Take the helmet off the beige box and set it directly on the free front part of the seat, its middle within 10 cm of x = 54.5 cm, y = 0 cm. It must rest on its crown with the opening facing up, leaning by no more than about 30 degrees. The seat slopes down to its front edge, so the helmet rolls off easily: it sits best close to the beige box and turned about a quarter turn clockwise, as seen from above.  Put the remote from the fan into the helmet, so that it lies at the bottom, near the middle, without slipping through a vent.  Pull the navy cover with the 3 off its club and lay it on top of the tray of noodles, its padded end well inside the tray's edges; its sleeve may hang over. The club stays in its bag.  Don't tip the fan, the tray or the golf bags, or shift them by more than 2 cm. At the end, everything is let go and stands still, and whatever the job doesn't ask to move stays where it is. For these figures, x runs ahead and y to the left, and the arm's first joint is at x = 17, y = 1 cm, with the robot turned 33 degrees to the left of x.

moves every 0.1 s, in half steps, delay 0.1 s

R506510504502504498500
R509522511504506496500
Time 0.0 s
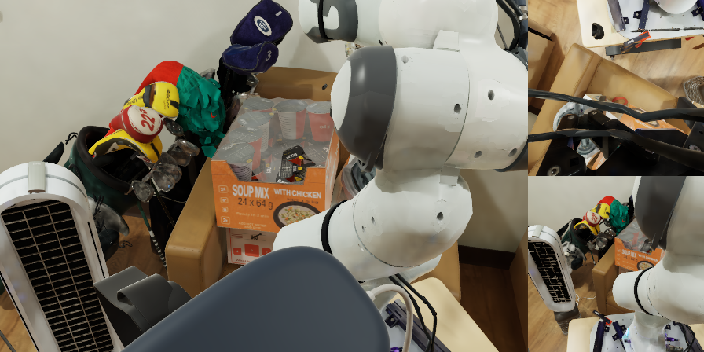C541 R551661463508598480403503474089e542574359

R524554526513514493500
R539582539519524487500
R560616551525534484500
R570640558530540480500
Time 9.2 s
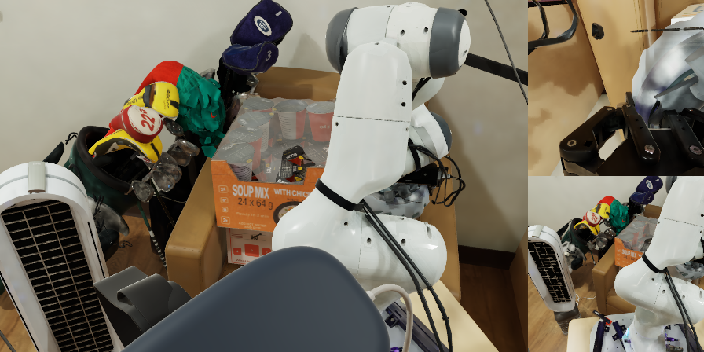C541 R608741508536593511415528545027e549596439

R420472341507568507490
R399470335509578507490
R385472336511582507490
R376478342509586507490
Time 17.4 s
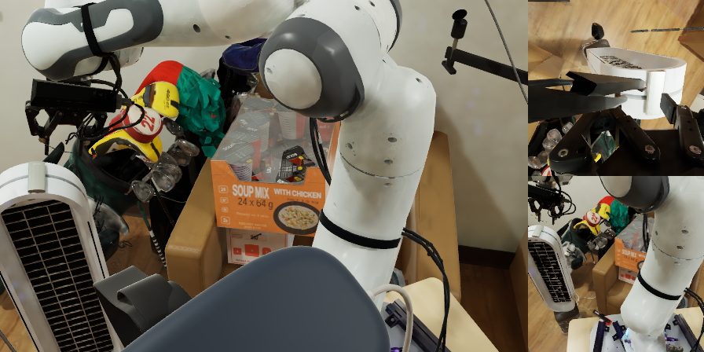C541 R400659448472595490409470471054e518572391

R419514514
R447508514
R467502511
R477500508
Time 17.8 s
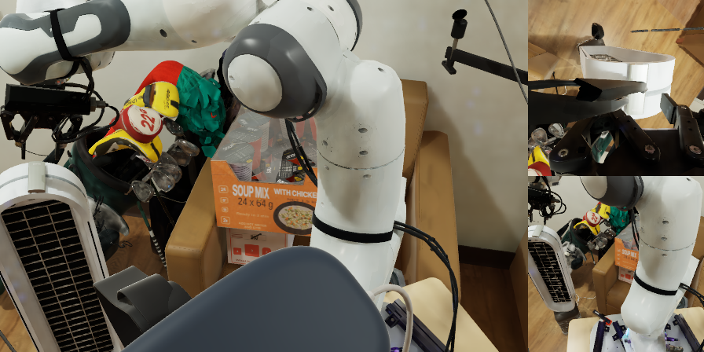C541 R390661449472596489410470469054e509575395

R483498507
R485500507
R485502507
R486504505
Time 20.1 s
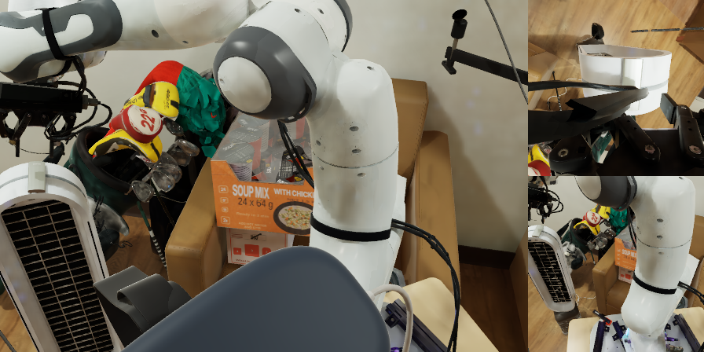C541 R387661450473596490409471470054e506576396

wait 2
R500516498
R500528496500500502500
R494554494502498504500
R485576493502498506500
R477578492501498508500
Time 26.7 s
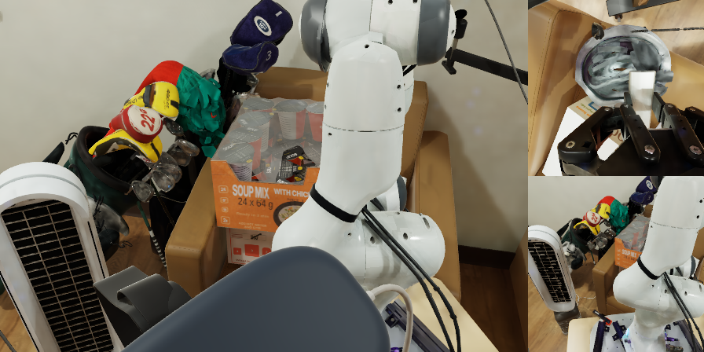C541 R559753467508600506402509483031e539588432

R535658535
R522618532
R514586531
R510550529
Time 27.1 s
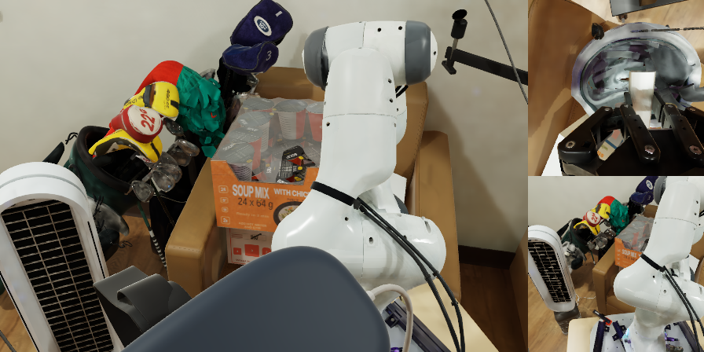C541 R564774469508600504402509482031e542608450

R508524527
R506510523
R504504520
R503502516
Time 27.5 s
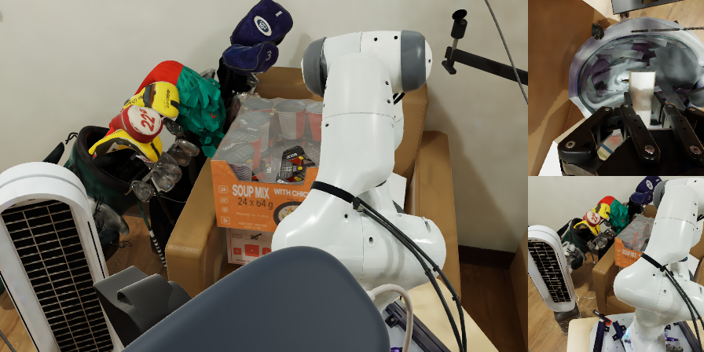C541 R565778470508600505402509481031e542614453

R503502516
R503502512
R503502508
R502504504
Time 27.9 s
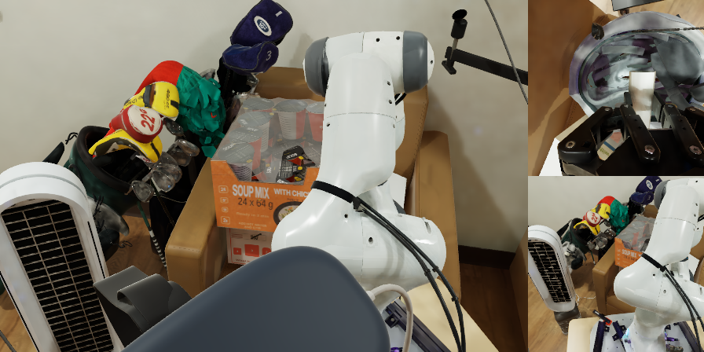C541 R565778472508599506402509482031e543614453

hold
hold
hold
hold
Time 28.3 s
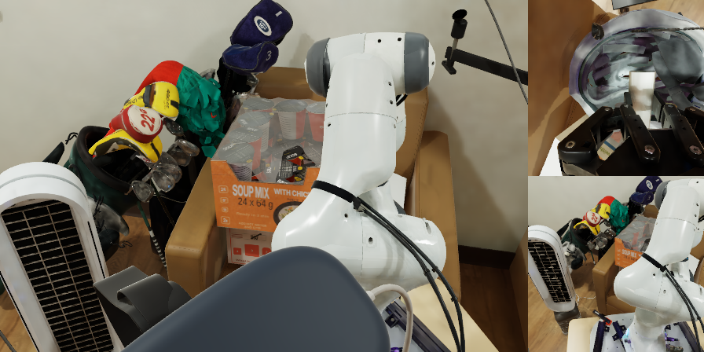C541 R565779472508600506402509482031e544615453

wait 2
R500510498494498498490
R500524496490498497490
R503562492480496496490
R503598490472496494490
R505628492472496494490
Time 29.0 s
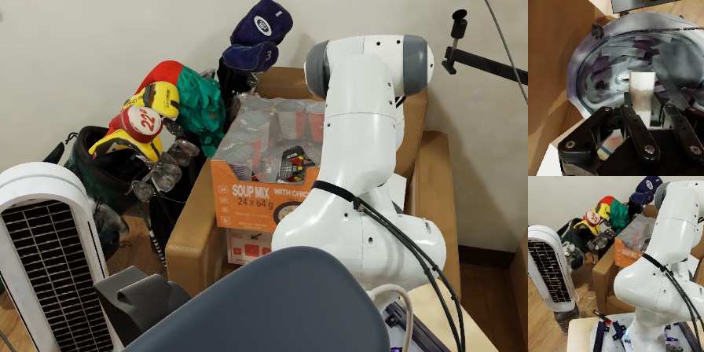C541 R565784471509600500402508480031e544619455

R504648494478496494490
R506640496486498497490
R508626497490498497490
R508594499494500498490
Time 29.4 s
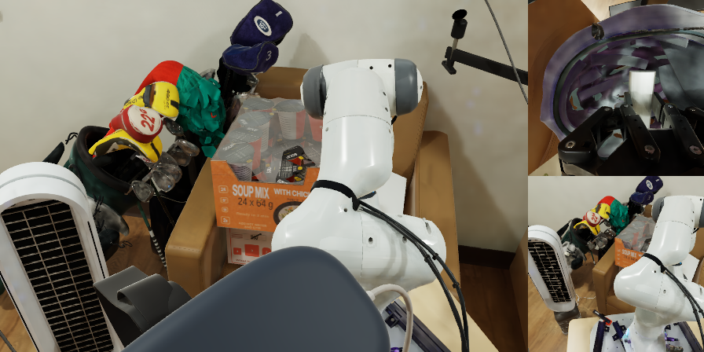C541 R565800470510599493403508477031e543632460

R510566505
R507538507
R507518507
R506506504
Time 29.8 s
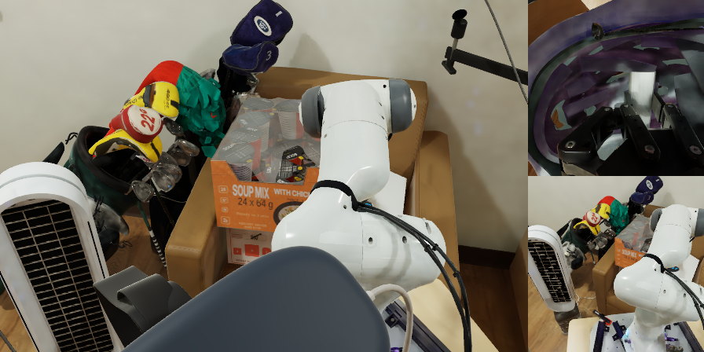C541 R565810470510599491403508476031e543642462

R504500504
R504500504
R504500504
R504500504
R504500504
R504500504
R504500504
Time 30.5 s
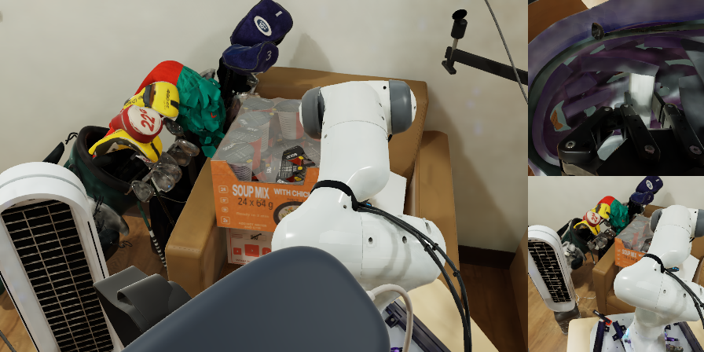C541 R565811470510599491403508477031e543643462

R504500504500502500514
R504500504500502500514
R504500504500500500514
R502500500500500500507
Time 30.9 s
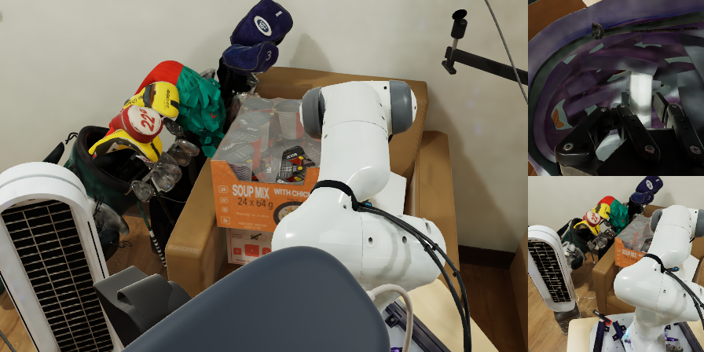C541 R566811471510599491403508477042e543643462

R499500492
R495500488
R495500490
R495498492
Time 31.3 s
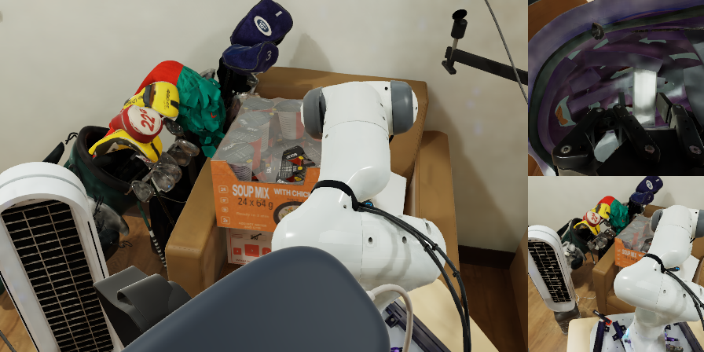C541 R566811471511599491403508478045e544643462

R496496494
R498496496
R498496496
R500480498
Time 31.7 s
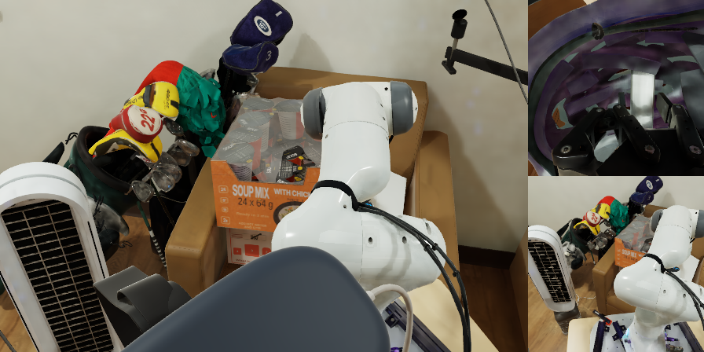C541 R566811471510599491403508477045e544643462

R500464500
R500416502
R500372502
R496326502500502498500
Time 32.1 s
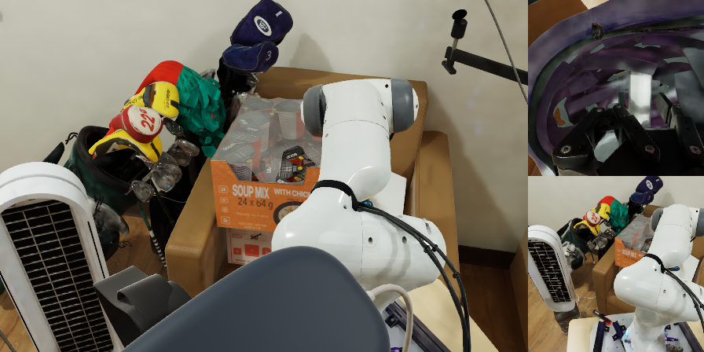C541 R565806471510599491403508477045e544636460

R490294495500504498500
R475276488500508498500
R459270481502510500500
R444272475504514500500
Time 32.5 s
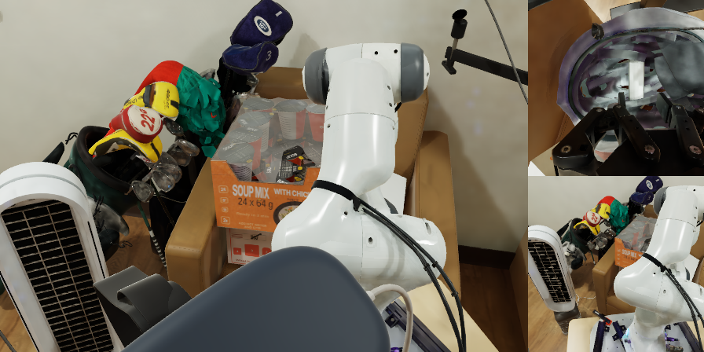C541 R564785473510599493402508480045e543617454

R436278471506518502500
R430282472506520502500
R428284476508522505500
R423286484509524507505
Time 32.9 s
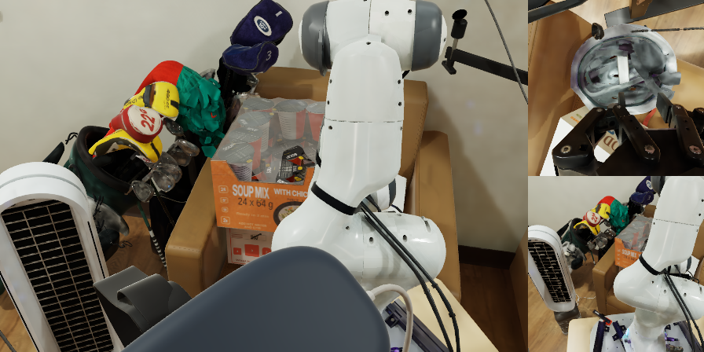C541 R556753472509599494401508489045e539588430

R419288490511524509505
R414292497511526511510
R411296505513526513506
R404304518515526517515
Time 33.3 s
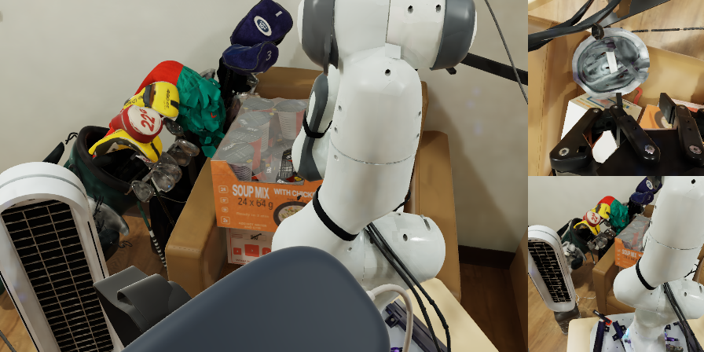C541 R547728473506600497400506500054e537574404

R399312530514528521510
R399326554516528527518
R399338578516528529510
R407354611515528533515
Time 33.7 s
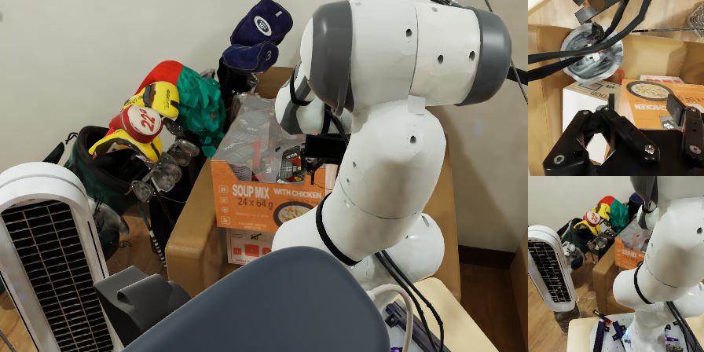C541 R533699480495600506401495516077e537570379

R413370634515528535507
R425390657515526537509
R434406671515526537500
R447426686515524537500
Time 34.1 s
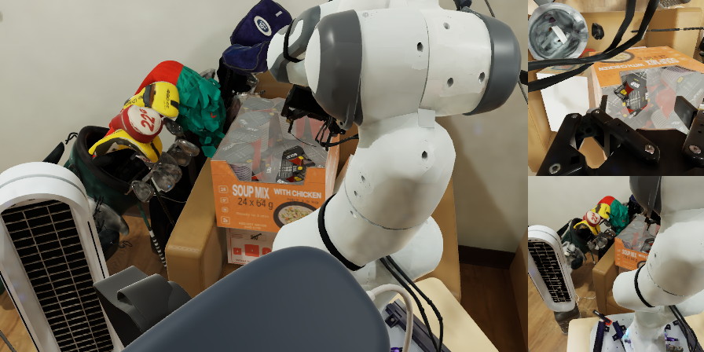C541 R523681495482597517406478527086e537570377

R452440699515522537500
R459452709517518535500
R466460720519516534500
R468468726522516532500
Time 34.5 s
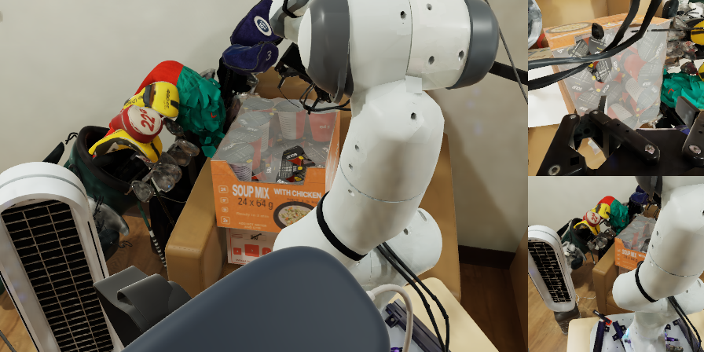C541 R516669522465589529418456537087e535571393

R468474730522516530500
R465484732522514526500
R462492732520512524500
R460504726519508518500
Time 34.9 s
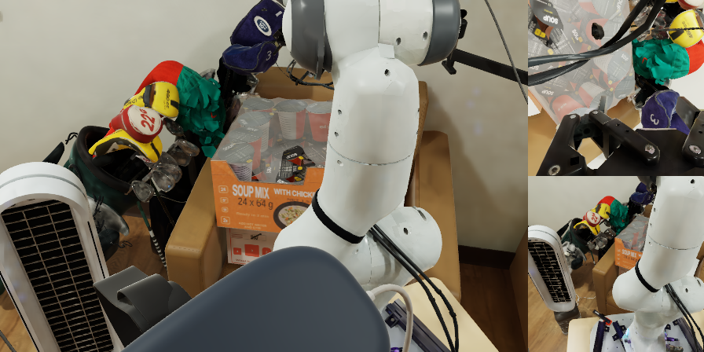C541 R513665547457582538428443539087e532576410

R459514717515506515500
R459522689513504511500
R459526663509502509500
R464520626505500508500
